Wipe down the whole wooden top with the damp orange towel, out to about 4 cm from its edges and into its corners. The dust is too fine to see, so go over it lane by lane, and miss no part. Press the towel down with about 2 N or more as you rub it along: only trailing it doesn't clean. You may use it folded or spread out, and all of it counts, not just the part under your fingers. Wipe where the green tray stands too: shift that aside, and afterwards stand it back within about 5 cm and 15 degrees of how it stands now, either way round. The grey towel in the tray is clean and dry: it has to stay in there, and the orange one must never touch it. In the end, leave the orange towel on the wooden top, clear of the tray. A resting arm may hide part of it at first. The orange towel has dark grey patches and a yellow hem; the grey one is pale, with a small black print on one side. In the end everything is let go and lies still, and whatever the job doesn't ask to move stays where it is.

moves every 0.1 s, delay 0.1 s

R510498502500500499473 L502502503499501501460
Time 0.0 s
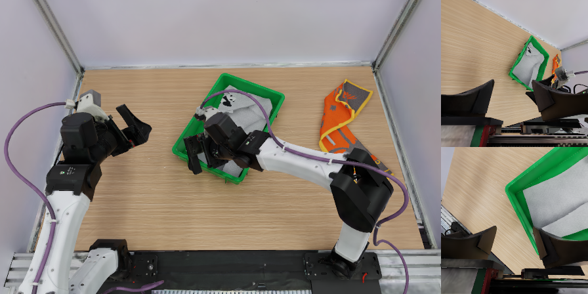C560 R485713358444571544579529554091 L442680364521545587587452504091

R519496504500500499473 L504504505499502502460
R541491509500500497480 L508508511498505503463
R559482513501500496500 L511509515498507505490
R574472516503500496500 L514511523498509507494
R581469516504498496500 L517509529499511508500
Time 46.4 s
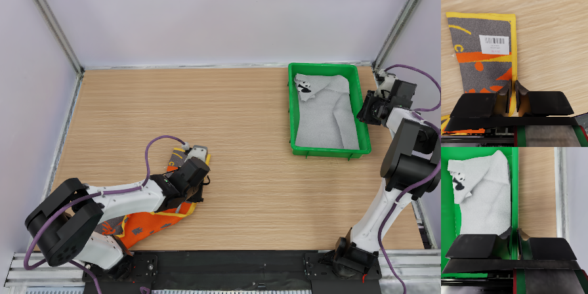C560 R617731408495568573598516492012 L479738347520579557597493477009

L417523485489494514492
L419523481488497513492
L425523474487501512492
L431523468486505512492
L450522461485510510492
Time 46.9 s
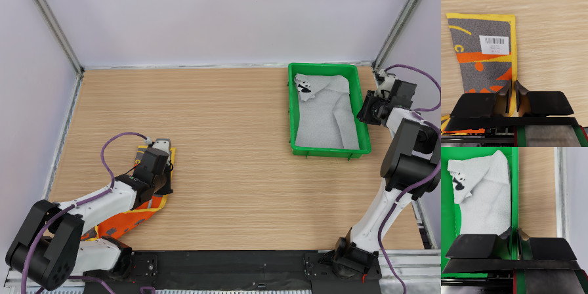C560 R617731408495568573598516492012 L454738352511579560599494490009

L465523455484514509492
L478523457484513509492
L484523460484510508492
L486522463484507508492
L487522464484505507492
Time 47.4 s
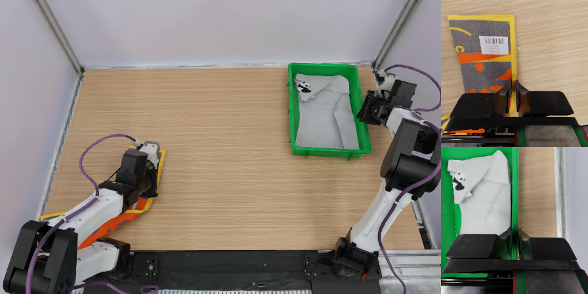C560 R617731408495568573598516492012 L446739350514579560598497482009

L487522464484503507493
L487522464484502507492
L487522464484502507492
L487522464484502507493
L502519468486507504492
L518515472487512501492
L520512486490517502493
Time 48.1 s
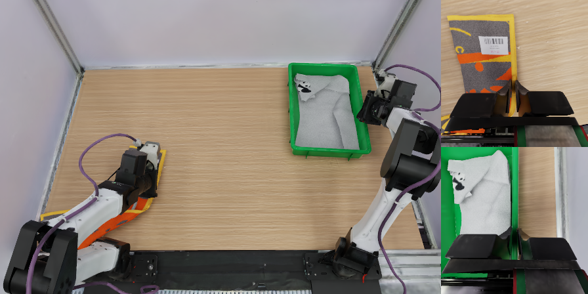C560 R617731408495568573598516492012 L446739350514579560598497480009

L521510502492521502493
L514509515492524501493
L510509524494527501493
L507510529494529500493
L506510533496529500493
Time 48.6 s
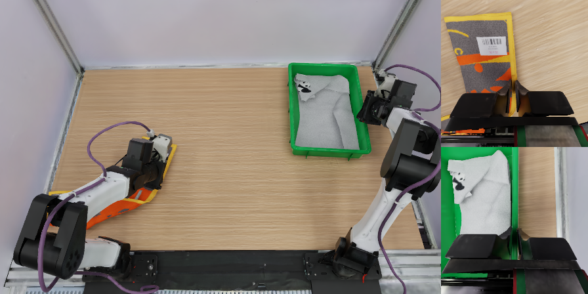C560 R617731408495568573598516492012 L451739358523582553592499461009

L505510537497529501493
L504510538497528502493
L499511538497527504493
L494511539498527504493
L486512534498528505493
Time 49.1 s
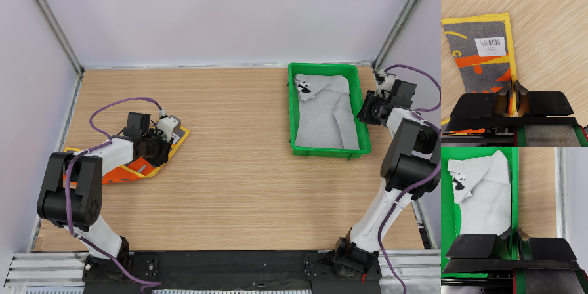C560 R617731408495568573598516492012 L454738376540581543576496436008

L478516527497529507493
L468517517497530508493
L459518511497531509493
L452518508498531509493
L448518507498531510493
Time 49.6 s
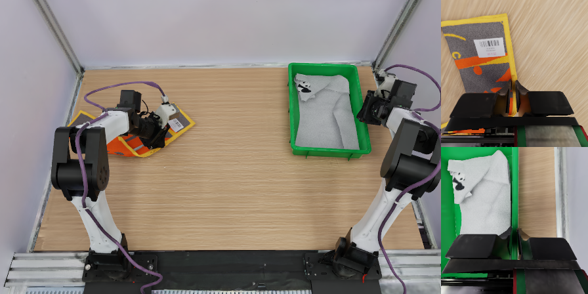C560 R617731408495568573598516492012 L450738389553580528552495415008

L445518507498531510493
L444519507499531510493
L441519507499531510493
L439520507499531510493
L439520506499529510493
